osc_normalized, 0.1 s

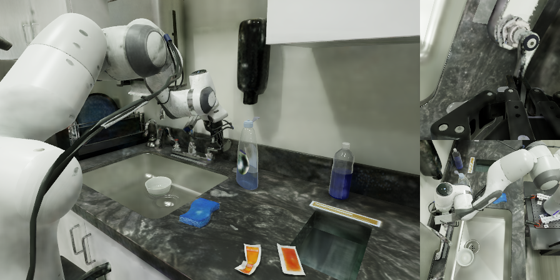R 801 120 60, 32 -7 -95, 91 31 28, 11. Camera -113 -431 422, 80 53 -28, 55 -84 -1

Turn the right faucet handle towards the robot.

[0.013, 0.005, 0.000, 0.002, -0.003, -0.005, 1.00]
